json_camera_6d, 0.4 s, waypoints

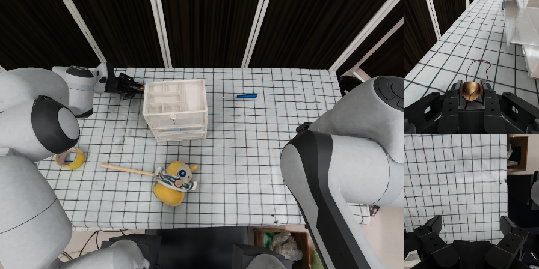R 253 69 587, -2 38 93, -9 92 -38, 85. L -286 -211 995, 79 0 61, 27 89 -35, 26. Camera 885, 1 -37 -93
{"right": {"position": [0.253, 0.069, 0.587], "rotation": [0.995, 0.094, -0.016, -0.093, 0.922, -0.376], "gripper": 0.085}, "left": {"position": [-0.286, -0.211, 0.995], "rotation": [0.548, -0.447, -0.707, 0.272, 0.894, -0.355], "gripper": 0.026}}

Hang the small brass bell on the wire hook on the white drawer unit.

{"right": {"position": [0.253, 0.069, 0.587], "rotation": [0.995, 0.094, -0.016, -0.093, 0.922, -0.377], "gripper": 0.085}, "left": {"position": [-0.293, -0.163, 0.888], "rotation": [0.578, -0.594, -0.560, 0.483, 0.802, -0.352], "gripper": 0.000}}
